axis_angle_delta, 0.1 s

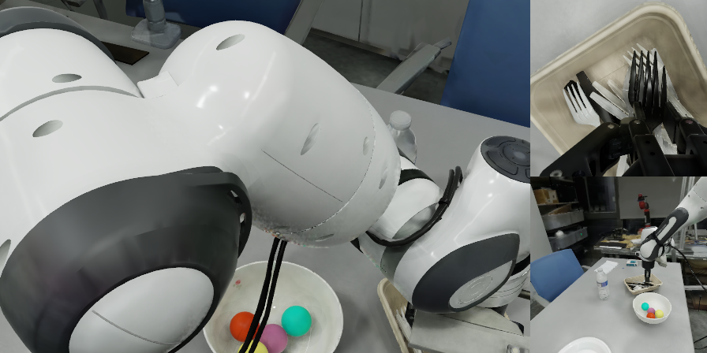R 615 -251 47, 1 0 -100, -34 94 -1, 24. Camera 105 -353 835, 56 43 -71, 61 -79 0

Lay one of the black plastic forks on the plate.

position: -0.4 0.1 3.4; rotation: 0.13 0.99 0.04 0.7; gripper: 0.0
